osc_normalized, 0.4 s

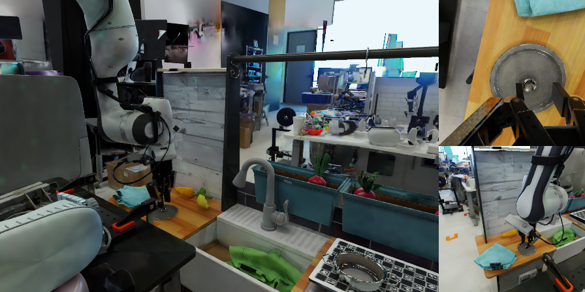R 543 83 37, 1 0 -100, 95 32 1, 34. Camera 23 -598 459, 74 62 -26, 64 -77 0

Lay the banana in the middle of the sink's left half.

[0.148, -0.064, 0.075, -0.079, -0.086, 0.630, 0.19]
